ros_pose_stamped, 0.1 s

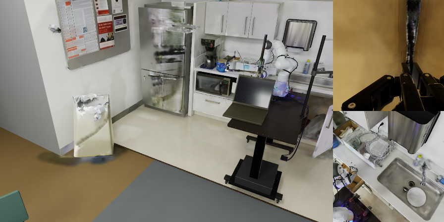R 290 359 -131, 3 11 -99, -97 -23 -6, 12. Camera -3036 -241 1180, 76 45 -46, 51 -86 0
pose: {position: {x: 0.2897, y: 0.3587, z: -0.1311}, orientation: {x: -0.783, y: 0.619, z: 0.020, w: 0.052}}
gripper: {position: 0.0116}

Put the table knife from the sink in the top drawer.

pose: {position: {x: 0.2926, y: 0.3613, z: -0.1440}, orientation: {x: -0.783, y: 0.620, z: 0.015, w: 0.053}}
gripper: {position: 0.0002}
